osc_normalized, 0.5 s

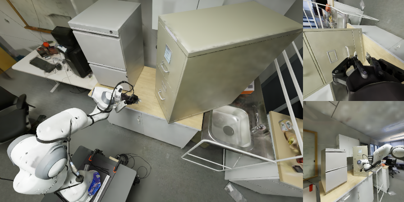R 633 -145 375, 47 -65 -59, -22 56 -80, 41. Camera 158 -443 1224, 51 21 -83, 38 -92 0

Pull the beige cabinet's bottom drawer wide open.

[0.326, -0.237, -0.053, -0.265, -0.044, 0.138, 0.04]
